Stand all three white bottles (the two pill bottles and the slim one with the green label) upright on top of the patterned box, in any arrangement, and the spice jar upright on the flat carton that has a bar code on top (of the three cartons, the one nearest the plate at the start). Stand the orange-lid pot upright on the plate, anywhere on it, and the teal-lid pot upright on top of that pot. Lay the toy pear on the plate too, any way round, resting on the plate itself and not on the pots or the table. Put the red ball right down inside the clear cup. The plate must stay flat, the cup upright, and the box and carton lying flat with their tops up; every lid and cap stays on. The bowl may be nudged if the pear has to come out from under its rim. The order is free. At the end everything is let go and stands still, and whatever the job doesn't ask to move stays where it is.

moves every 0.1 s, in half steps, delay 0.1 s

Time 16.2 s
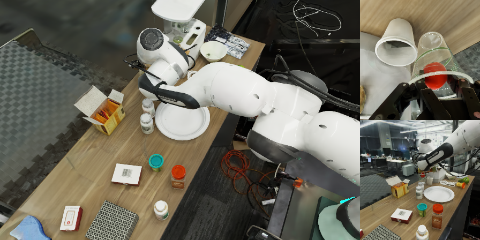C557 R465695442485584553404501471037e558621327

hold
hold
hold
hold
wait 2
R502502500500498498514
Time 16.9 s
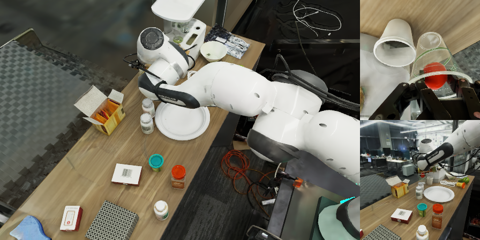C557 R464695442484584552404500471037e559621328

R502504500500498498509
R506478491500498498509
R510452482
R519404467
R530364453496498497500
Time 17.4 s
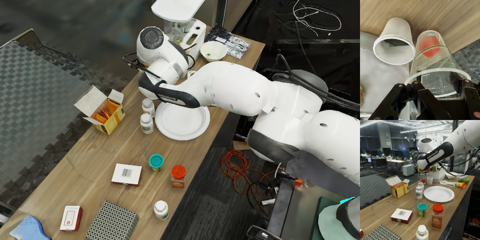C557 R464693442484584552404500471046e559619327

R561340441485492493527
R592334431476486489527
R632360436464480484526
R656390437459474483517
R678436439453470482510
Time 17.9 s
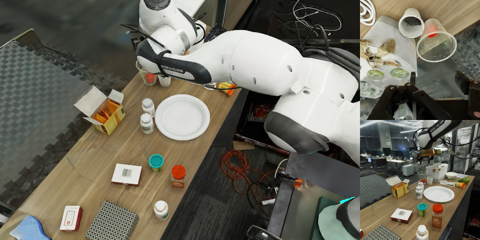C557 R473664437485588545407502465068e565598322

R690470442449466481500
R695498445447464479500
R691510448447462479500
R683530448450462477500
R674544451452464476500
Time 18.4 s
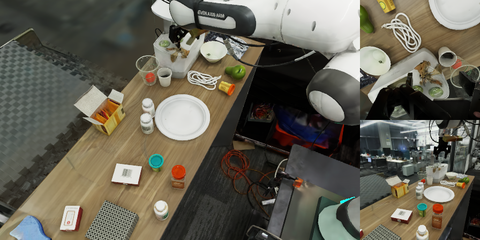C557 R509658434496599515416504446074e580581325

R659574454456464474500
R648598458459466473500
R627626461463468472500
R611646468467470471500
R587650475475474474500
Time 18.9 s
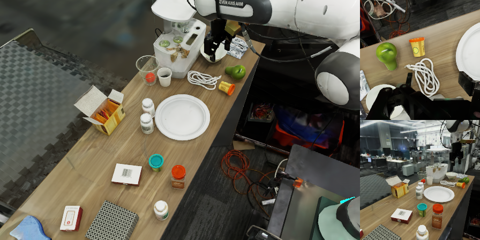C557 R538671428513599488430501429074e585582332

R570646478480476477500
R551616482487482483500
R537586487492488488500
R522548494497492493500
R511522498
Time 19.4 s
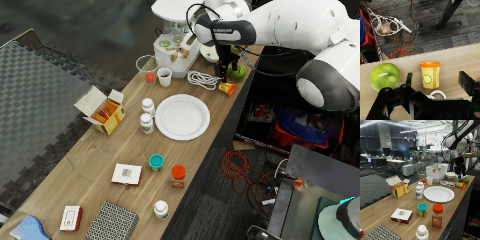C557 R550694425527594479438500421074e582590337

R504506501
hold
hold
hold
R503502496
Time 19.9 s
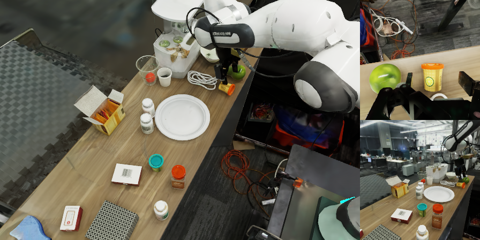C557 R551696425529594479440501420074e581591338

R503502495
R504502493
R504498493
R501496494
R501496496
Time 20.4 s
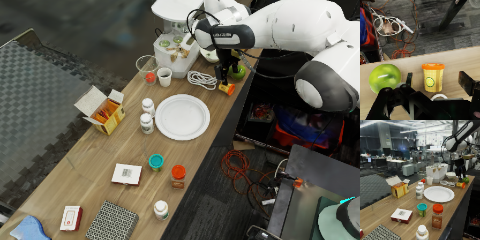C557 R551697425528594480440501420074e582591337

hold
hold
hold
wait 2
R500518500
R503536496
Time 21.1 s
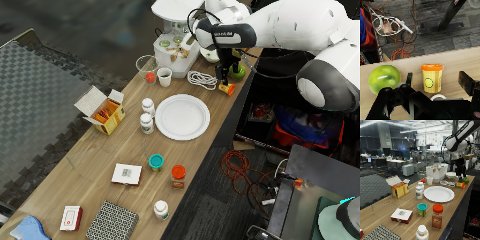C557 R551696424528594479440500420074e582590337

R506562493
R508580491502500500500
R509578496
R509570498
R504546501
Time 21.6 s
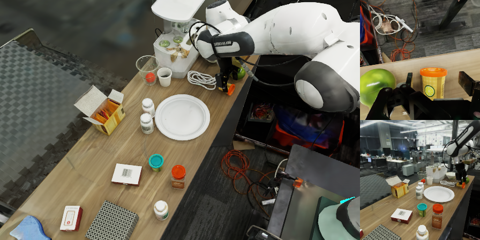C557 R552706422528594480441501420074e581591337

R499526504
R496512507
R496506507
R496506507
R496506507
R496504507500502502460
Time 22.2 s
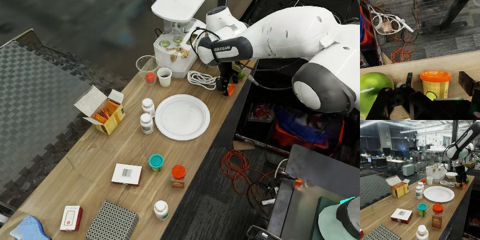C557 R553710422528594481441501419074e581592338

R497502505500502502460
R497500504500500500460
R498498502498500500460
R502476490498500500460
R508454481498500500460
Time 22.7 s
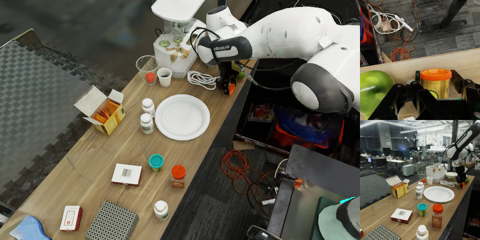C557 R553710423527594481440501420049e581593338

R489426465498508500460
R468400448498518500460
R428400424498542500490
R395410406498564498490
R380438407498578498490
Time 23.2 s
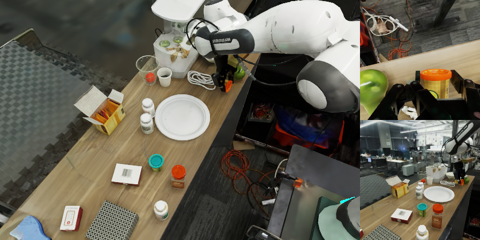C557 R545700418523595478431500427049e581589335

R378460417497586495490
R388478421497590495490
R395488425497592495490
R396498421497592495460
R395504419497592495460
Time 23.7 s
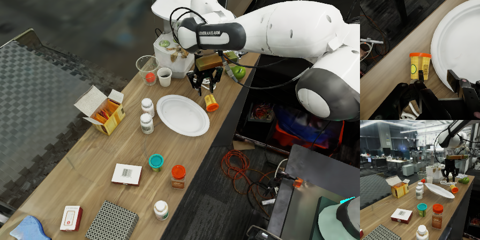C557 R521694404507595468404498473036e578588330

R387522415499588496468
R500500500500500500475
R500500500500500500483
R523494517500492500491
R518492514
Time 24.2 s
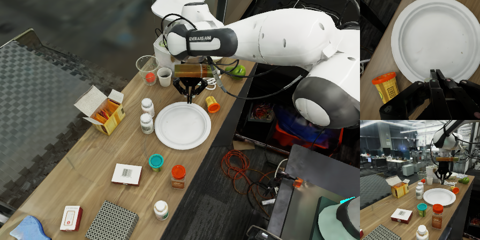C557 R508695396497594467400498501000e575588327

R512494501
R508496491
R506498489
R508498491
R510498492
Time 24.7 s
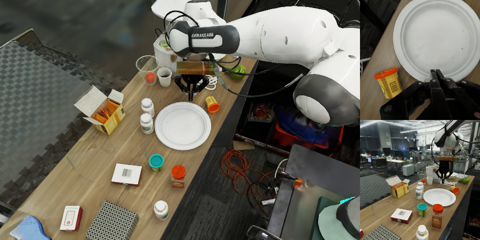C557 R508695398497594467400497501000e576588328

R509496496
R507496497
R504496499
R502496498
R500496498
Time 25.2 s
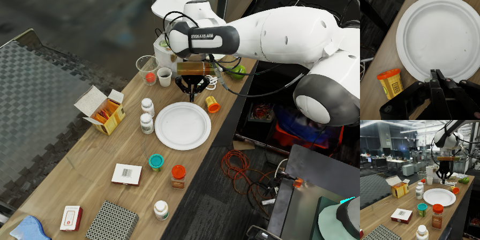C557 R509695397499594467400498500000e576588328

R500496498
hold
R512494502502500500500
R523490507504498501500
R556494518518484500540
R586500526533472501540
R604506530546464504540
R614506522550460504540
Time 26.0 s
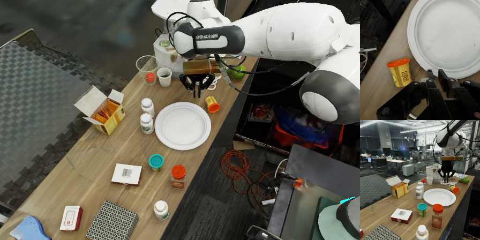C557 R516694403502597476400499491014e578584327

R601504507542466505538
R585502495529476506530
R557500490517486506522
R535498489509492504514
R520498492507496504506
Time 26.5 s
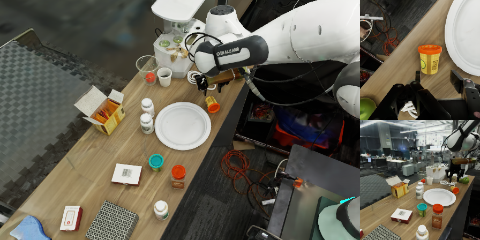C557 R530696406502600496403501474053e585574320

R511498496506498501500
R509500498
R508502500
R506502499
R504500499
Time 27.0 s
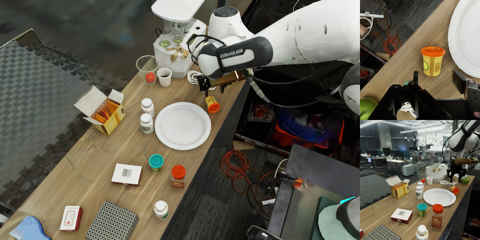C557 R532695406502600498404501473055e586572318

hold
hold
hold
hold
hold
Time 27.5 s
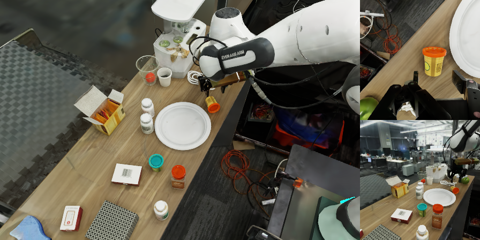C557 R532695405502600499404501473055e586572318

hold
R496522501
R492544500500502502500
R489574502
R485600501
R487600503
R489590506
R490562508
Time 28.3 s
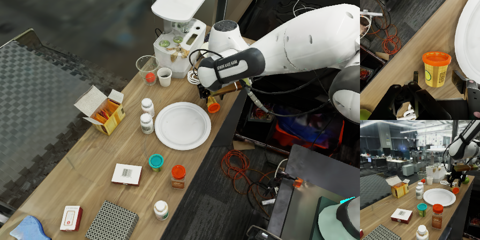C557 R532706404502600500404501473055e583575319

R488536510
R486518509
R485510511
R486508509
R486508509
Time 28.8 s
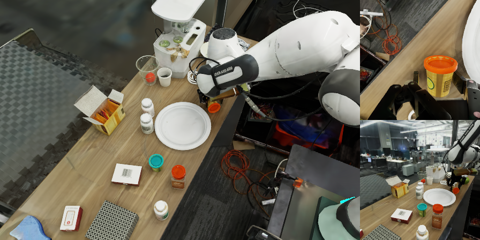C557 R532711404502600500404502473055e581578321

R488508508499502504460
R492508507500502502460
R495506503500500500460
R498502502500500500460
R501478496500500500460
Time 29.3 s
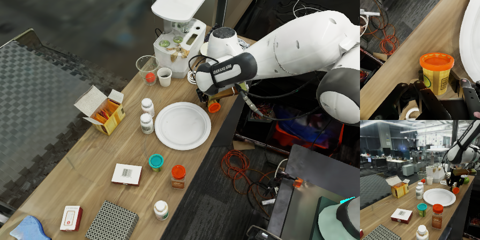C557 R531711405500600499404500474040e581578322

R506454491500500500460
R490420478500518500460
R477390463500538500490
R459394444498562498490
R449410432499580496490
